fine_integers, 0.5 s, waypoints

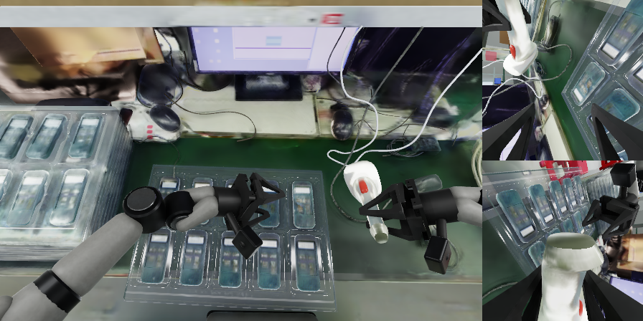R 354 -162 182, 1 83 -56, 36 52 78, 42. L 392 20 151, 14 -87 -48, -36 41 -84, 65. Camera 194 78 700, 48 1 -88, 1 -100 -1
35434,-16176,18208,-4807,-25888,-13849,4200,39184,1993,15113,5935,-25736,15659,6514

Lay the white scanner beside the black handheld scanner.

37483,-33151,17166,-4997,-31023,-6945,2710,42673,-3499,13139,2766,-30133,8628,6624
